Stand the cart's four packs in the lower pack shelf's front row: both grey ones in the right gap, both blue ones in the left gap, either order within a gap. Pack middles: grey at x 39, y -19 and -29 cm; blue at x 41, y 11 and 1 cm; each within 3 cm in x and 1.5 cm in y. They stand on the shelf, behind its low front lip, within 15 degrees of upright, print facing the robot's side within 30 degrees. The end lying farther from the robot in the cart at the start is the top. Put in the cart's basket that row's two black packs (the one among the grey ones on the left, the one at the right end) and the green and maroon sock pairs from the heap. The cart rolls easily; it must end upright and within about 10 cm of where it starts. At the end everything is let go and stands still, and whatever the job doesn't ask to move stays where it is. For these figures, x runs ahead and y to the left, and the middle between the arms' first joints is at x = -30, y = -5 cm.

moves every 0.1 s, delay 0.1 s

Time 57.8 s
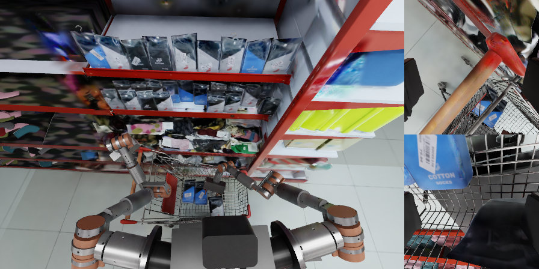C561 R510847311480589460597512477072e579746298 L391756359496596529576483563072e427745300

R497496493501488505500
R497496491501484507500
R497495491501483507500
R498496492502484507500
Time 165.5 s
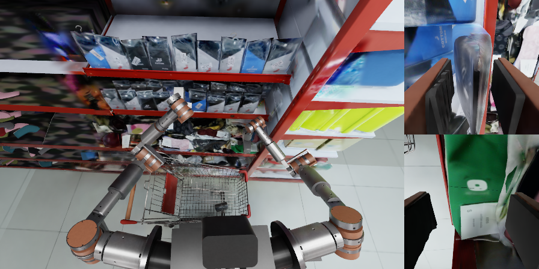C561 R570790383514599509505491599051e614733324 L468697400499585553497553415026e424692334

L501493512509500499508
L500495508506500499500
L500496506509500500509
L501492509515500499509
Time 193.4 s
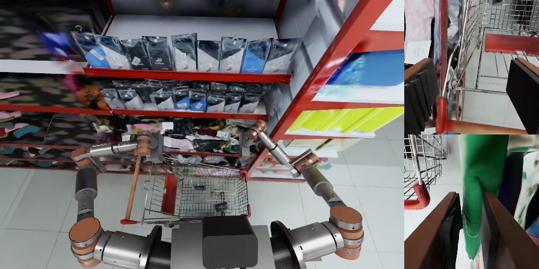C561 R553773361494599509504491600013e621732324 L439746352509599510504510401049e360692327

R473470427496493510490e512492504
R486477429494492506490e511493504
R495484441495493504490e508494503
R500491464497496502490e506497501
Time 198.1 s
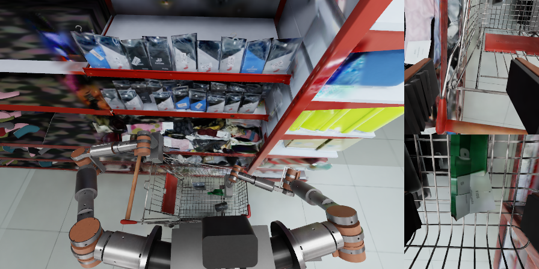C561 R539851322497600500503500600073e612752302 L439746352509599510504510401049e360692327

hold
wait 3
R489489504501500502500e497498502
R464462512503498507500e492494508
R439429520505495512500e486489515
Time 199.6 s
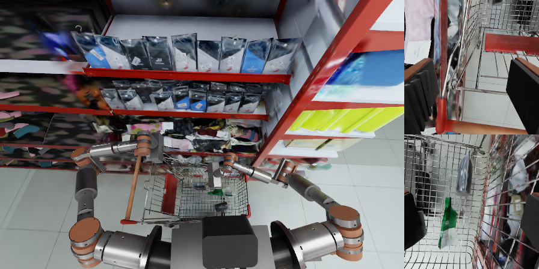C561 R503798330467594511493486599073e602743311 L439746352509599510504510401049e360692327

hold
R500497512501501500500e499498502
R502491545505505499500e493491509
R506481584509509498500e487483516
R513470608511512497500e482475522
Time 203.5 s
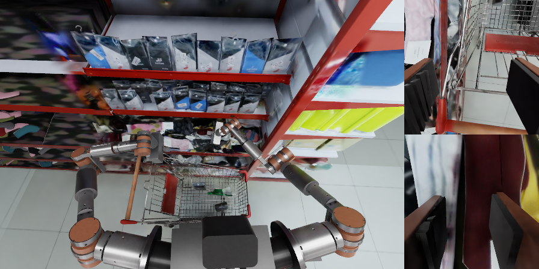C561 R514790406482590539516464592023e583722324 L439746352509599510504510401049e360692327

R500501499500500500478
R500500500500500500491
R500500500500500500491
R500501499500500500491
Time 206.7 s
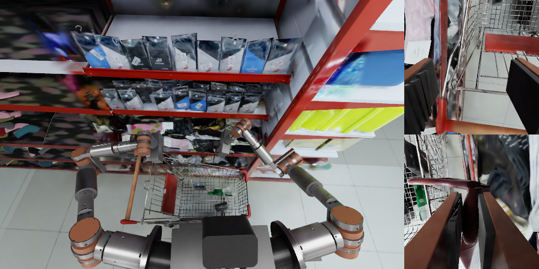C561 R527769362480598509518495598010e600733321 L439746352509599510504510401049e360692327

R548493423487495494491e528520486
R549494431489494493491e525517487
R545495443492494493491e521514488
R537496458495495494491e516511490
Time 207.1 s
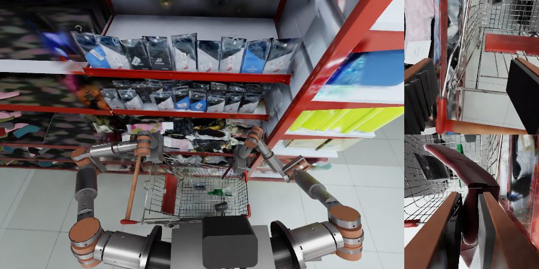C561 R548766333491599491510510599010e610740317 L439746352509599510504510401049e360692327

R522498475497497497491e510506494
R508500491e505503497
R502501498
hold
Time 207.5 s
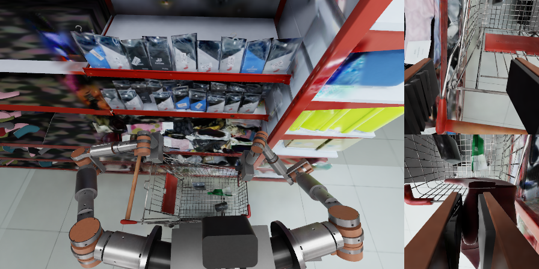C561 R554765327494599488508512599010e613742315 L439746352509599510504510401049e360692327

hold
hold
hold
R497503501e499500500
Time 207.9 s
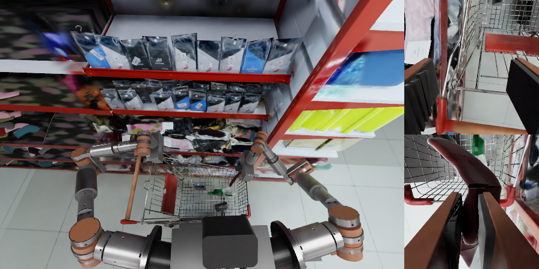C561 R554765327494599488508512599010e613742315 L439746352509599510504510401049e360692327

R490511501e498501499
R481522502498501501491e497503497
R474534502497501502491e496505494
R470545502e495506493
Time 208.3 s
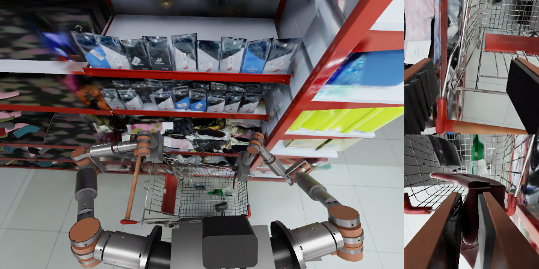C561 R546774328492599486509514599010e612743313 L439746352509599510504510401049e360692327

R469555500499501500491e494506492
R471564498e494507491
R476572497501500499491e494507490
R483575495502499498491e494507490
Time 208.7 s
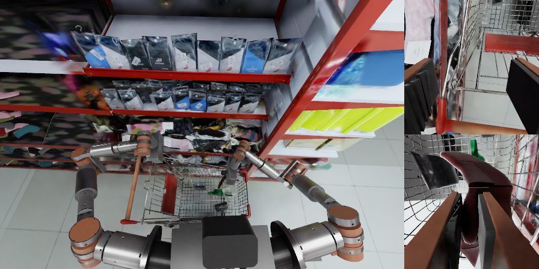C561 R534797328491599487510514598010e610746310 L439746352509599510504510401049e360692327

R490576494503499497491e493506491
R497573494505498496491e494506491
R502567495506497497491e494505492
R506558496505496497491e496504493
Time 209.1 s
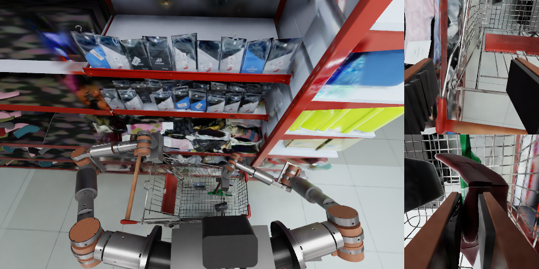C561 R531831326494600494508506600010e608748306 L439746352509599510504510401049e360692327

R509547496505496497491e496503495
R507534497504497498491e498502496
R505520498502498499491e499502497
R502507499e500501499
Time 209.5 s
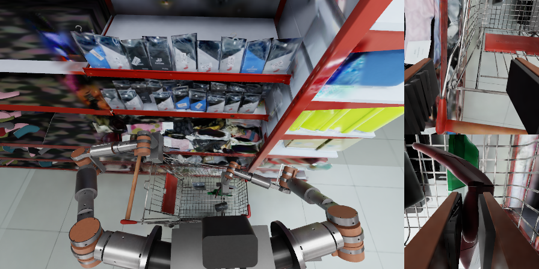C561 R533846325497600500504500600010e606749305 L439746352509599510504510401049e360692327

hold
hold
hold
hold
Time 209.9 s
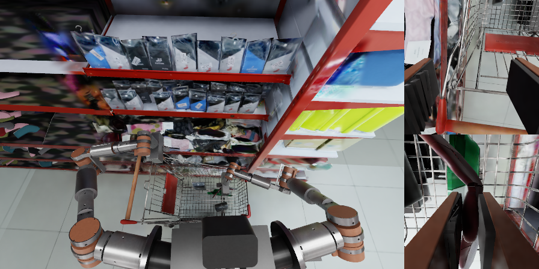C561 R534847325497600500503500600010e606750304 L439746352509599510504510401049e360692327

R500505499
R501510497
R501509496
R501508495
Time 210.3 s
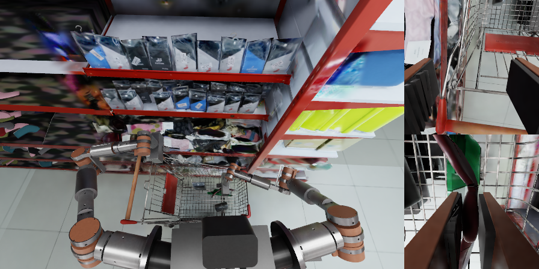C561 R534849325497600500503500600010e606750303 L439746352509599510504510401049e360692327

R501508495
R501508495
R500505496
R500504495500500500514
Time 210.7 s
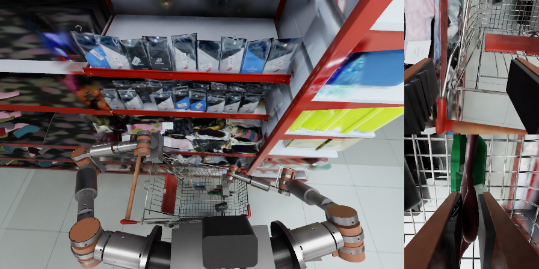C561 R534852323497600500503500600010e606751302 L439746352509599510504510401049e360692327

R501505495500500500511
R501505495
R500504495
R500502496500500500519
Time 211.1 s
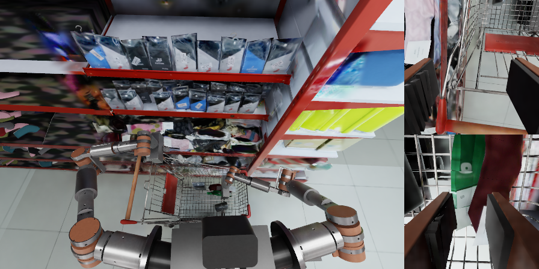C561 R534854321497600500503500600021e606752301 L439746352509599510504510401049e360692327

R501501497500500500519
R500496500500500500506
R499491502
R499489503
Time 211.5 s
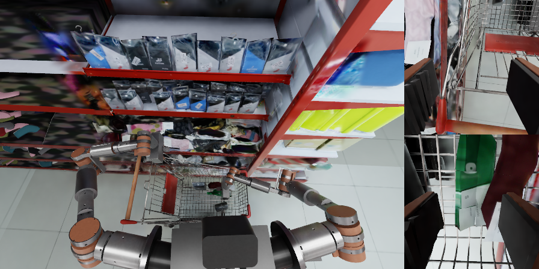C561 R534853320497600500503500600040e606752301 L439746352509599510504510401049e360692327

R499489504
R499494503
R500498501
hold
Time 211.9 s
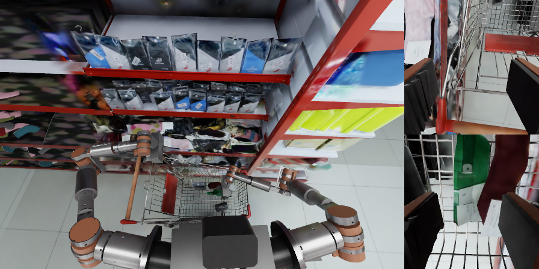C561 R534850321497600500503500600041e607751302 L439746352509599510504510401049e360692327

hold
hold
R496497502e498498503
R487487508503500502500e497491512
R476474515506499505500e497482524
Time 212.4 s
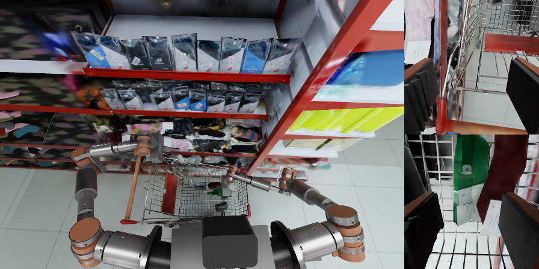C561 R532848322496600501504499600041e606748305 L439746352509599510504510401049e360692327

R470464519507497506500e495472534
R470458521507497506500e493463540
R476456520508497505500e493454543
R487458517507497504500e494448542
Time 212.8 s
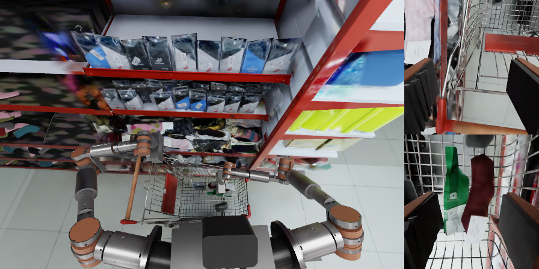C561 R520832328487599510502490599041e603735319 L439746352509599510504510401049e360692327

R499462517506498501500e495443540
R511468518506500498500e494442535
R519473519506501497500e496445528
R524478519505502497500e498451521
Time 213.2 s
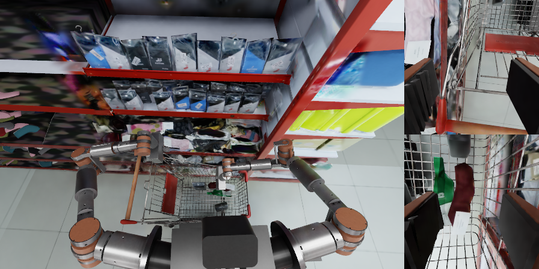C561 R522820334487598516502484599041e601716332 L439746352509599510504510401049e360692327

R522484516503502497500e499461515
R515490511502501497500e499476508
R506495505e499491503
R501499501
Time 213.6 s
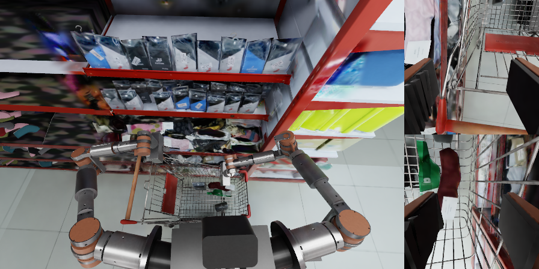C561 R529814339491597521503480598041e600702338 L439746352509599510504510401049e360692327

hold
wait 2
R500500506
R500500512
R500500514
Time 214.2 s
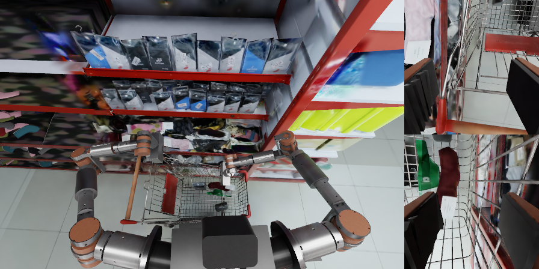C561 R529814341491597520503480598041e600702338 L439746352509599510504510401049e360692327

R500500513
R500500513
R500500514
R500500515
